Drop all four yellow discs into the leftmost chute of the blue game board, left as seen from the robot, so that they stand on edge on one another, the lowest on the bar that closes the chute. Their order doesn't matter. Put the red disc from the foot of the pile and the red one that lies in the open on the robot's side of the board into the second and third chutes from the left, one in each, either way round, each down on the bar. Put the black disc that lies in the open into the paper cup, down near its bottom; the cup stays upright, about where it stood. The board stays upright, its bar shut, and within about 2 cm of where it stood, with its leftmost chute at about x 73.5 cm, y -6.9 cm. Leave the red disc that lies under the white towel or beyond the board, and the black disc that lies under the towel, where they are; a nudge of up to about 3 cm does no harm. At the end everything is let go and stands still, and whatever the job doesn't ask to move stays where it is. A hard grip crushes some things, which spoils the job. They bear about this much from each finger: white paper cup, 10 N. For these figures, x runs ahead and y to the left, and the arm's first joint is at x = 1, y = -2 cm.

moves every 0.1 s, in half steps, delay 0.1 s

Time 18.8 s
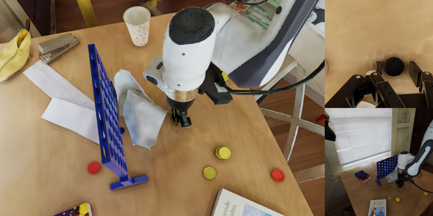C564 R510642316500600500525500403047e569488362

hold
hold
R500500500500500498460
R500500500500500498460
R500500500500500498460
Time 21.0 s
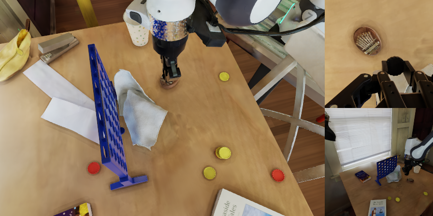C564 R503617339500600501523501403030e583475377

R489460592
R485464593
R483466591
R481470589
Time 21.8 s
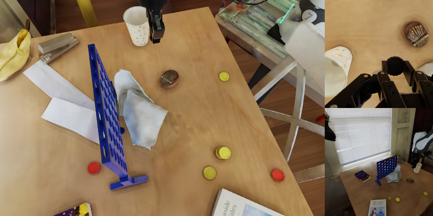C564 R493609366500600501523502403030e586473385

R455484580
R453490578
R451500574
R450508566
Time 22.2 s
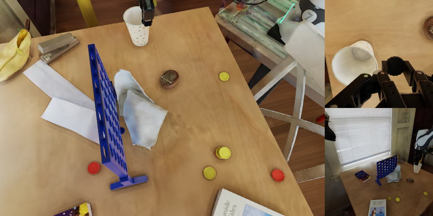C564 R487606379499600501523502403030e584473387

R456512556
R462512543
R469510531
R475510525
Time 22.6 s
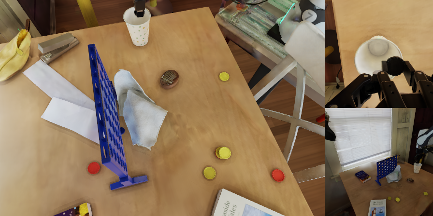C564 R481607389499600502523502403030e580475389

R481510519
R485512517
R487512515
R487510515
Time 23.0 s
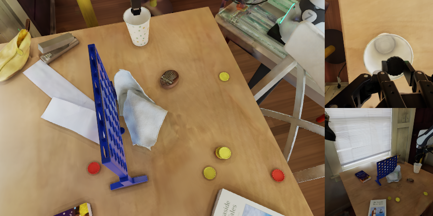C564 R479609392500600502523502403030e577477389

R487510515
R487510515
R490508508
R492504504
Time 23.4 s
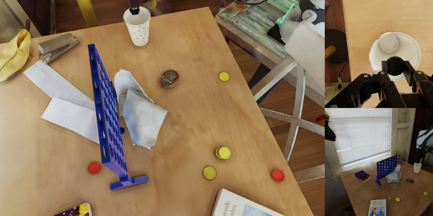C564 R477610394500600502523501403030e575478389

R494502500
R496500498
hold
hold
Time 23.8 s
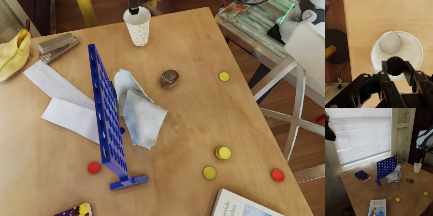C564 R477611395500600501523501403030e575478390

hold
hold
hold
hold
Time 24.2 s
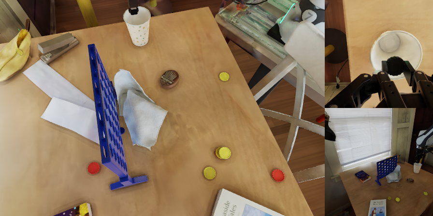C564 R476611395500600500525500403030e574478390

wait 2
R508520498
R512536496
R516548495
R514546493
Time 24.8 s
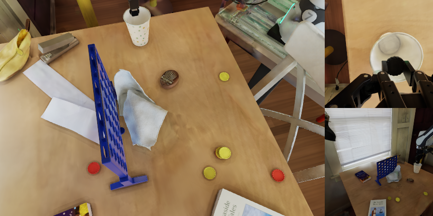C564 R477613395502600500525500403030e573479390

R510542494
R506534494
R502528492
R502524492
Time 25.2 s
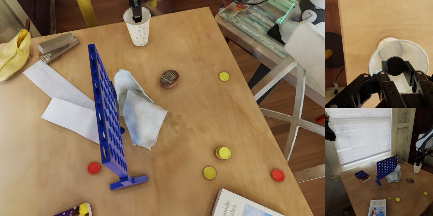C564 R478619395503600500524500403030e570481389

R502522492500500506490
R502522492
R502524492
R502518490
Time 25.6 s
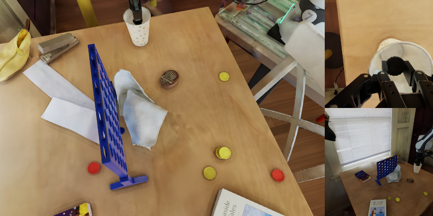C564 R478622395503600500524500403030e569482389

R502512490
R502506490
R502502490498500506514
R500502490498500506508
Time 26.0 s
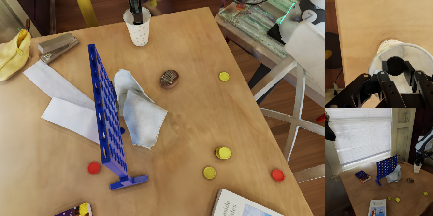C564 R478623395502600501524500403030e568483389

R504502492498500504508
R504500496
R504498500
R502496502
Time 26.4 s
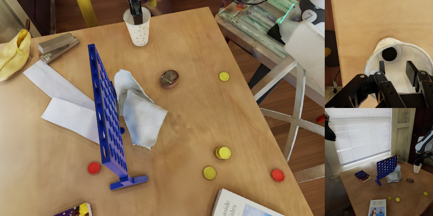C564 R478624394501600500524500403038e568483389

R502494502
R502494502
R502494500
R502496500
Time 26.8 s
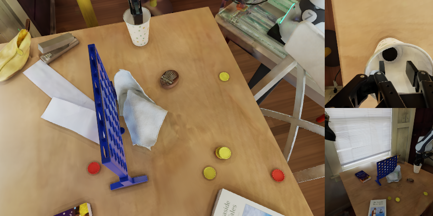C564 R478624394500600500524500403038e568483389

hold
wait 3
R502486500
R502472500
R502444500
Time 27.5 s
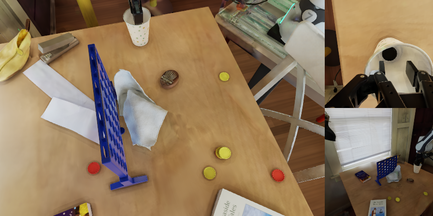C564 R478623394500600500524500403038e569482389

R504422500
R524398491
R543384482
R569410469504500498509
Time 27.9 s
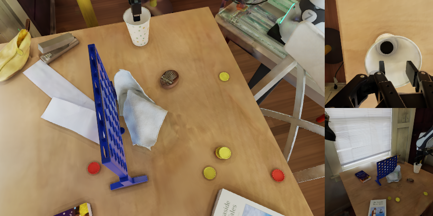C564 R478613393499600498524499403038e575478390

R589442459504500498509
R600472452506502498507
R583492463506502498500
R579502465506502498500
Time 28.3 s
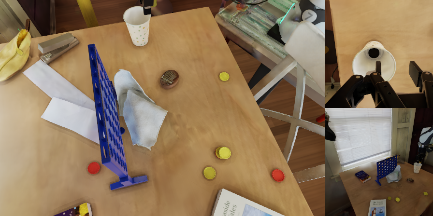C564 R489604387500600498526498403047e587472390

R577506465
R579510461504504502500
R563506468504504504500
R565508466504504504500
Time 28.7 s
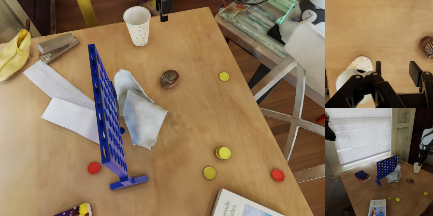C564 R500605381502600498526498404047e594470389

R567510463504504504500
R575514459504504504500
R559510466504504504500
R561512464504504506500
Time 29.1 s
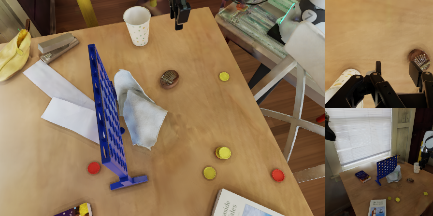C564 R511608375502600498526498404047e601468389

R563516464504504506500
R570520457504504504500
R557516466504504504500
R557518464502504504500
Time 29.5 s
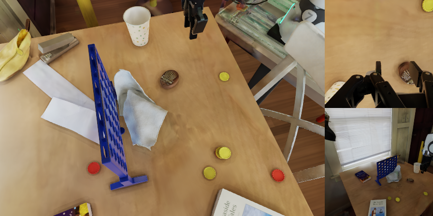C564 R521611370502600499526498403047e606467389

R559520462502504506500
R566526455502504504500
R555520460
R555524460
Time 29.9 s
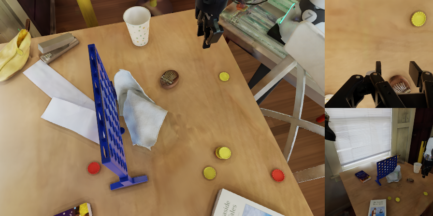C564 R531615365502600500526499403047e609467388

R554530458
R560536454
R550530458
R543536460
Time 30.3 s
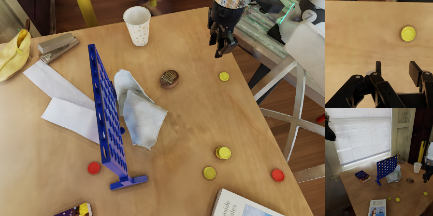C564 R540620360502600500526500404047e610467387

R533538465
R527540467
R525540467
R519536469
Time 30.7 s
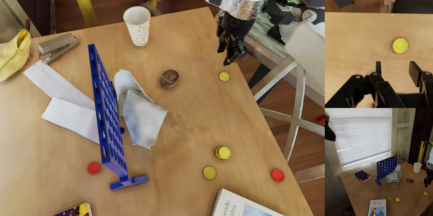C564 R546624357500600500526500404047e608467385

R513528471
R505526476
R501524478
R499526480
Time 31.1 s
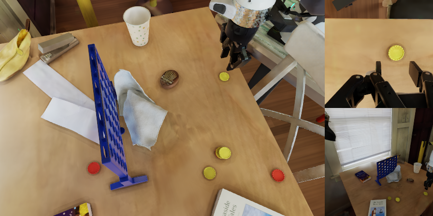C564 R549628356501600500526500403047e604468384

R499526482
R497528482
R495524484
R493518486
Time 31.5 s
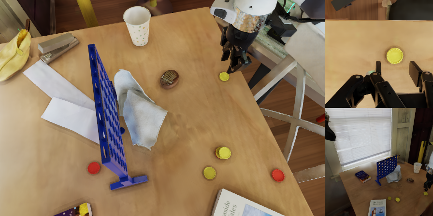C564 R550630355501600500526500403047e601469382

R492512488
R490508490
R488506490
R488506490
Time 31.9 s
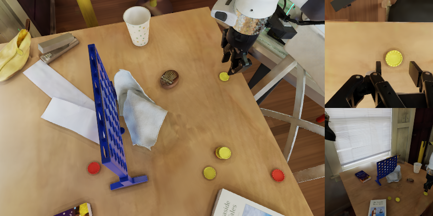C564 R551632355501600500526500403047e599469382

R488506490
R490506492
R492504496
R496502500
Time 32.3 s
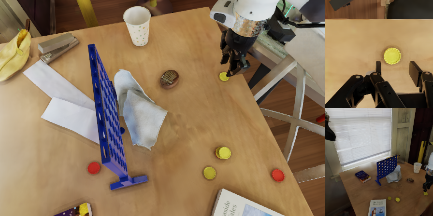C564 R550632353500600500525500403047e597470381

hold
hold
hold
hold
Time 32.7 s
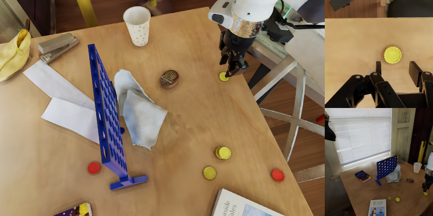C564 R549633353501600500524500403047e596470381

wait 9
R502512500
R504524498
R504526498
R506534496
R504538494
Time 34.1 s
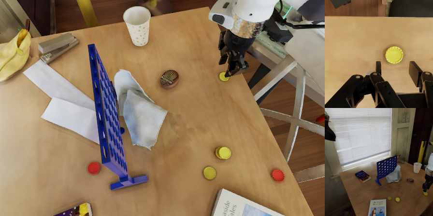C564 R549634354499600500526500404047e594470381

R504538492
R500532492
R498532492
R494530490
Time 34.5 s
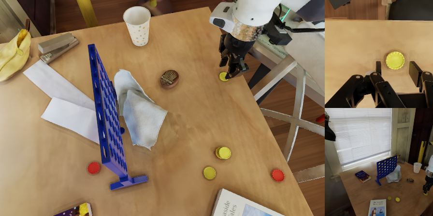C564 R550637354500600500526500404047e590472380

R494528492
R494528492
R496528492
R496524492
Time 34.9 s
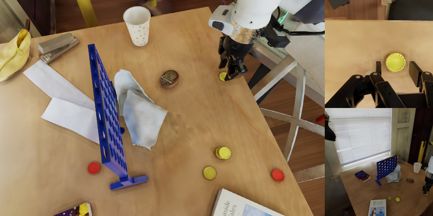C564 R550639354500600500526500403047e587473378

R496520492
R494518494
R494516494
R494514494
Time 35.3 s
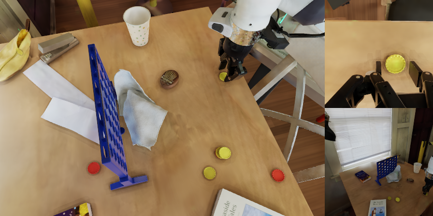C564 R550640354500600500526500403047e585474377

R494514494
R496512494
R496510496
R498506498
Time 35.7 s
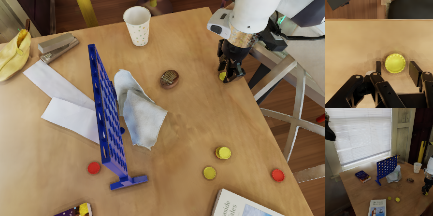C564 R550641353500600500525500403047e584475376

hold
hold
hold
R502496500
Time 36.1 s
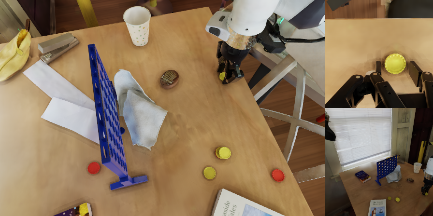C564 R549642353501600500524500403047e583476376

R502496500
R502496502
R502496502
R502496502
R502496500
R502496500
R502496500
R502496502
R502496502
R502498502
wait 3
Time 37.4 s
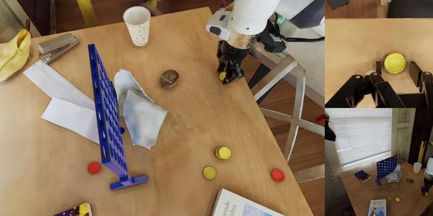C564 R549642353500600500524500403047e583475376

R500500502500498500460
R500500500500498500460
R500500500500498500460
R498500500500500500466
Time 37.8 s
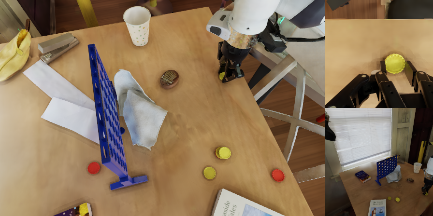C564 R549642353500600500524500403033e583475376

R500500500500500500471
R500500502500500500471
R500488502500500500471
R500474502
R492454490
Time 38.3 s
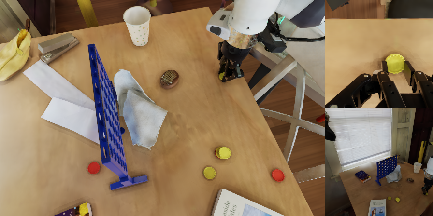C564 R549641353500600500525500403030e584475376

R485438483
R471432465
R462434451
R456440440
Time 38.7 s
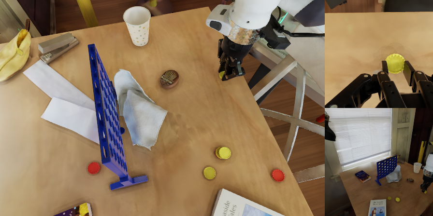C564 R547634349500600499524499403030e591471379

R453448428502498506490
R453456422502498512490
R455460416503500514490
R472474437504500510490
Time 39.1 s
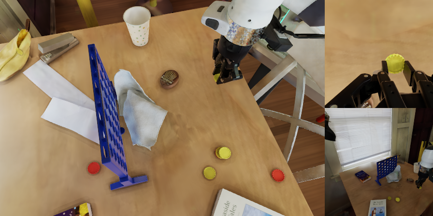C564 R540626340494600499525501403030e598470380

R471472433505502514490
R467468429503502520490
R461462417503502528490
R472472435503502520490
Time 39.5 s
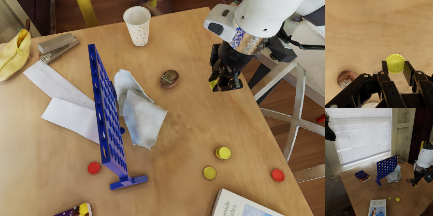C564 R535621331485599500526504404030e598470379

R469468433501502522490
R467464429501502524490
R461458419501500530490
R454444404499500538490
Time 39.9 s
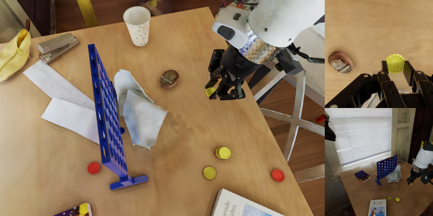C564 R531616322472596499526507404030e599470378

R448432390496498544490
R444420386492498548490
R442412384490498550490
R442406392488498550490
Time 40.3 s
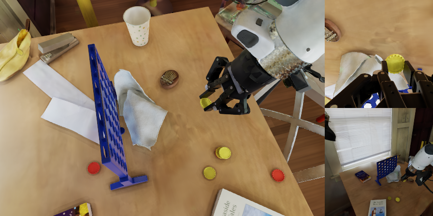C564 R524606309452588496527511404030e600469377

R442402396486498551490
R440402404484498549490
R439402410482498549490
R435406418480498549490
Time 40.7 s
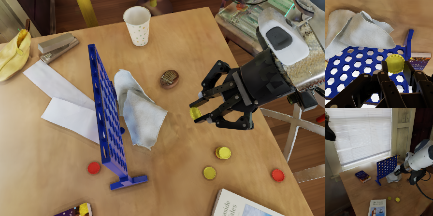C564 R515591296431571490526512404030e602469376

R431408425478498547490
R425418431476498545490
R417428433476496545490
R414450439476498541490
